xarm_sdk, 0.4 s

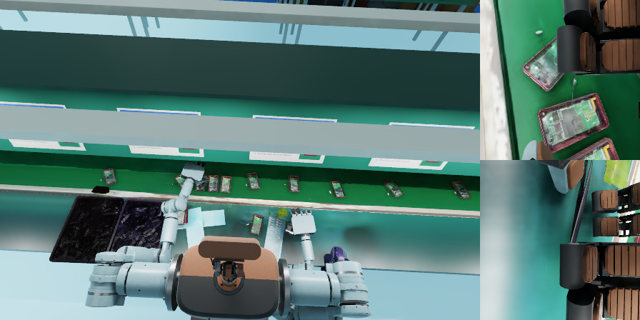R 388 -320 12, 14 -5 -99, -94 32 -15, 27, tips -73 -77 105, -74 -111 111, -53 -125 111, -14 -82 62, 6 -92 53. L 593 218 59, -11 21 -97, 97 24 -6, 117, tips -78 57 118, -105 186 106, -80 199 102, -12 82 61, 8 92 53. Camera -143 -18 1338, 57 0 -82, 4 -100 3
right.set_servo_cartesian([388.3, -320.1, 12.3, -171.2, -0.3, -108.9])
right.set_gripper_position(157)
right.move_thumb(-72.8, -77.0, 104.6)
right.move_index(-74.1, -111.2, 111.1)
right.move_middle(-52.7, -125.1, 110.6)
right.move_ring(-14.2, -81.9, 62.2)
right.move_little(5.5, -91.8, 52.8)
left.set_servo_cartesian([593.1, 218.1, 59.1, -176.5, -13.6, 102.9])
left.set_gripper_position(674)
left.move_thumb(-78.0, 56.6, 117.8)
left.move_index(-104.7, 186.3, 105.8)
left.move_middle(-80.5, 199.4, 101.6)
left.move_ring(-12.1, 82.4, 61.1)
left.move_little(8.3, 91.8, 53.1)

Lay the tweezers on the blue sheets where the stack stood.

right.set_servo_cartesian([388.3, -320.1, 8.4, -171.1, -0.3, -108.8])
right.set_gripper_position(161)
right.move_thumb(-72.9, -77.0, 104.6)
right.move_ring(-14.2, -81.7, 61.7)
left.set_gripper_position(693)
left.move_thumb(-77.5, 56.9, 117.6)
left.move_index(-104.4, 185.5, 106.2)
left.move_middle(-80.3, 199.1, 101.8)
left.move_ring(-12.1, 82.4, 61.0)
left.move_little(8.3, 91.7, 52.9)
